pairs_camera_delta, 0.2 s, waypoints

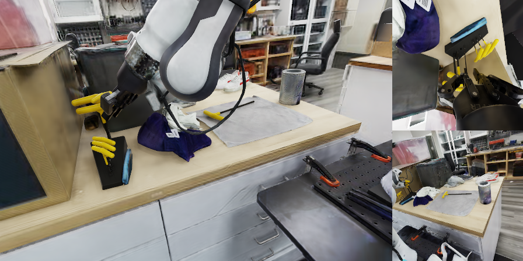R -225 -45 537, -64 58 51, -33 39 -86, 26. Camera 374, -6 -88 -47

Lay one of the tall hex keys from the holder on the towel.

position x=-19 y=+9 z=+19 rotation rx=+1.3 ry=-0.5 rz=+0.9
